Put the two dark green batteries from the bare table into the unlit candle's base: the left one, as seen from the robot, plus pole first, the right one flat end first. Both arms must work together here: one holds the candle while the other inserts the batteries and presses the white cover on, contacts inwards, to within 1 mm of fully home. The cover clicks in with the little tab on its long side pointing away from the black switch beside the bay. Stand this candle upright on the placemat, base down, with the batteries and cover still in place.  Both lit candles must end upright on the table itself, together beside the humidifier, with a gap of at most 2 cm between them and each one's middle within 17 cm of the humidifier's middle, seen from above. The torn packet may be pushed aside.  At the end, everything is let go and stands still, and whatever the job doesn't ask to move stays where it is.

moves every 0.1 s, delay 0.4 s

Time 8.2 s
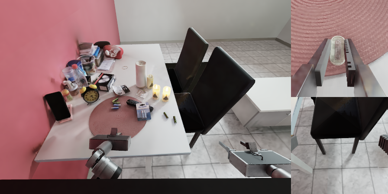C545 R598639317497562578600502503092e616619193 L464658339503574567600500496016e429634235 E500545

L510495508510479474500
L512494510513474468500
L514496510509478462500
L514498509504484458500
L513498509503487456500
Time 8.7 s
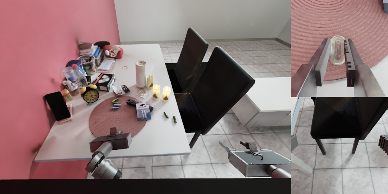C545 R598639317497562578600502503092e616619193 L465656342505568573598481511016e430634229 E500545

L513499509503488455500
L512500509495490457500
L512501508488493458500
L513498509481496458500
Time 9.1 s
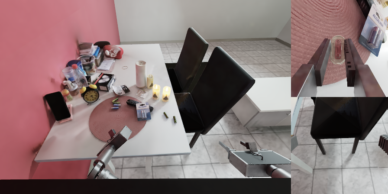C545 R598639317497562578600502503092e616619193 L471655346517553583563429532016e432631218 E500545

L512498508476499459500
L512497509476501460500
L512499509476501460500
L511503509471502466500
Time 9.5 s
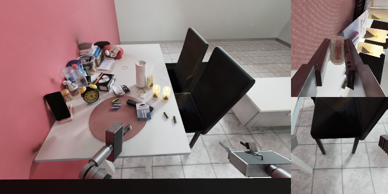C545 R598639317497562578600502503092e616619193 L476656349534544583510411544015e431631216 E500545

L509507508465504470500
L507507507469505476500
L506508506475504481500
L503508504487502490500e499495521
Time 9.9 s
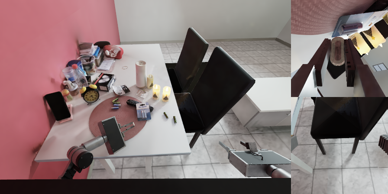C544 R598639318497562578600502503092e616619193 L482656353564542564459449575014e417636235 E500545

L500500500500500500500
L500500500500500500514
L500502501
L499500501499500499492
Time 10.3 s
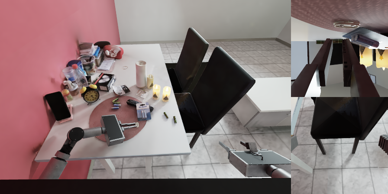C544 R598639317497562578600502503092e616619193 L485661355581541542455498589011e409635252 E500545

L500499500500500500486
L500500500500500500493
hold
hold
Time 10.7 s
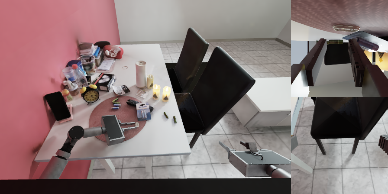C544 R598639317497562578600502503092e616619193 L485661355582540541455499589021e410634253 E500545

hold
L496493498504502502538
L492486496509505505538
L490481496516507511528
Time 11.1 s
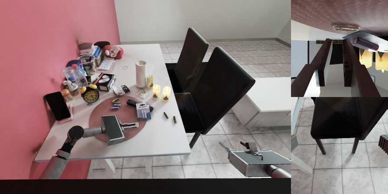C544 R598639317497562578600502503092e616619193 L485661355582540541455499589012e410634253 E500545

L490479495520508515515
L495483497526506524500
L501488500531503532500
L504489501533502533500e530504475
